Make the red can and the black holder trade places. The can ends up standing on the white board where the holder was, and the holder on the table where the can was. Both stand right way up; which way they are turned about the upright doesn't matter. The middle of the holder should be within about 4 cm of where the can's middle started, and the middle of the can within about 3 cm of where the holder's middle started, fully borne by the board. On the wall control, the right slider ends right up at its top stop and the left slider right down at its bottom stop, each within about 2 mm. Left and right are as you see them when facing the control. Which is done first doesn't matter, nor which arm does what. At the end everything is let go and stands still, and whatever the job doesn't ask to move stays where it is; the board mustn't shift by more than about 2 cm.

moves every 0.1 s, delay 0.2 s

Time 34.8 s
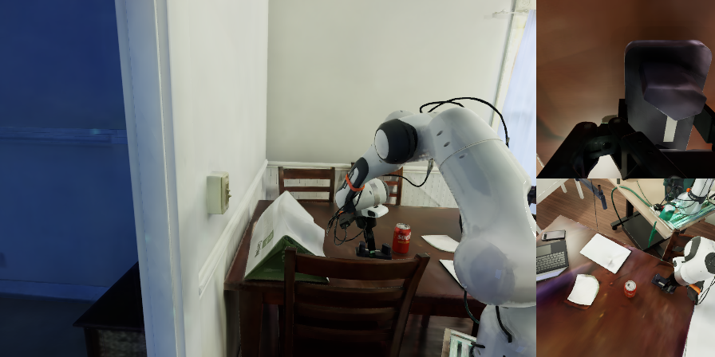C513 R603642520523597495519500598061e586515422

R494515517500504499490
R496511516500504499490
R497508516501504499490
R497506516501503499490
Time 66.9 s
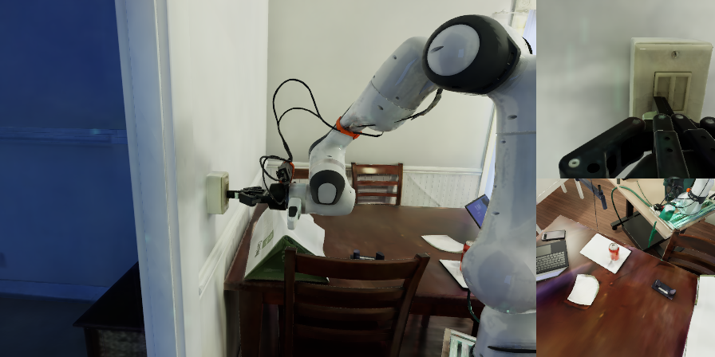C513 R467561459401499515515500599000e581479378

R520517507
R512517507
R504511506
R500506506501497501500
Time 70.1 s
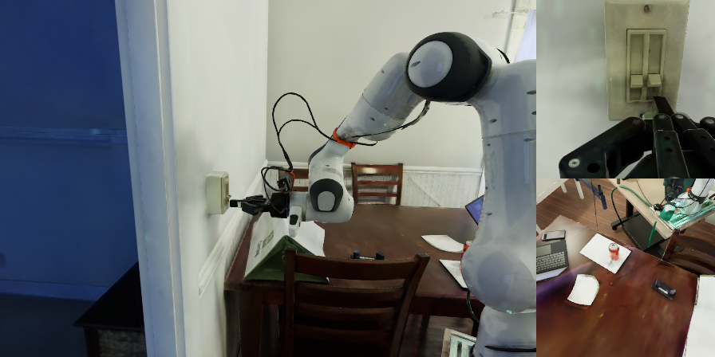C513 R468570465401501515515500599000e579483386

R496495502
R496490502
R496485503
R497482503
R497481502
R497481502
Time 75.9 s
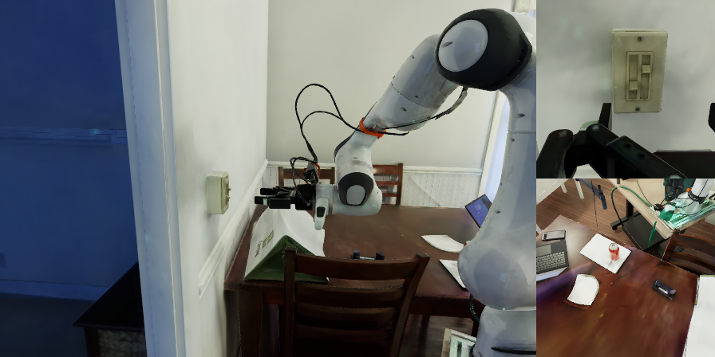C513 R486563462401500516516500599087e586477375

hold
hold
hold
hold
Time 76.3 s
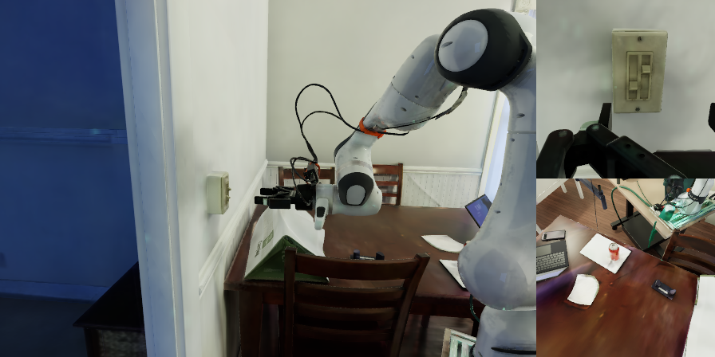C513 R486563462401500516516500599087e586477375

done
